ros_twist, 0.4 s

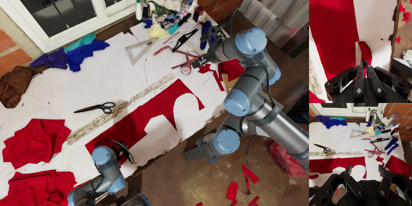R 369 -403 427, 47 -1 -88, 1 -100 2, 88. L 261 188 57, -1 0 -100, -100 4 1, 9. Camera 102 30 1112, 28 -19 -94, -56 -83 0

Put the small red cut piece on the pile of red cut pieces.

right_twist: {linear: {x: 0.000, y: 0.000, z: 0.000}, angular: {x: 0.00, y: 0.00, z: 0.00}}
right_gripper: {position: 0.088}
left_twist: {linear: {x: -0.001, y: 0.000, z: 0.000}, angular: {x: 0.00, y: 0.00, z: 0.00}}
left_gripper: {position: 0.000}
